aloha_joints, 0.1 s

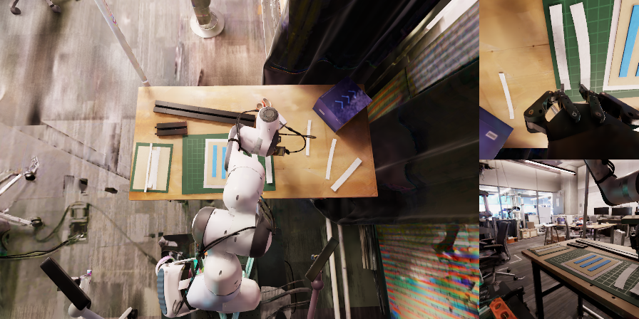R joints -5 26 -13 -108 3 133 -10, 605 -191 60, -1 -2 -100, 14 99 -2, 37. Camera 225 -60 1308, 24 -1 -97, -3 -100 0
[-0.087, 0.450, -0.222, -1.880, 0.046, 2.328, -0.179, 0.42]

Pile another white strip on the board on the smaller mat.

[-0.151, 0.506, -0.216, -1.792, 0.082, 2.303, -0.261, 0.42]
